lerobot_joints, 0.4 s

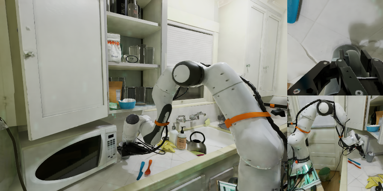R joints -20 31 1 -116 -75 165 100, 632 -210 55, 34 -39 -85, 75 66 0, 34. Camera 179 560 541, 39 -91 -10, -92 -39 0
{"j1.pos": -20.4, "j2.pos": 31.1, "j3.pos": 0.9, "j4.pos": -115.7, "j5.pos": -75.3, "j6.pos": 164.8, "j7.pos": 100.4, "grip.pos": 38}

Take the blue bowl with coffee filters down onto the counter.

{"j1.pos": -20.1, "j2.pos": 30.9, "j3.pos": 0.8, "j4.pos": -116.0, "j5.pos": -75.8, "j6.pos": 164.3, "j7.pos": 100.9, "grip.pos": 38}
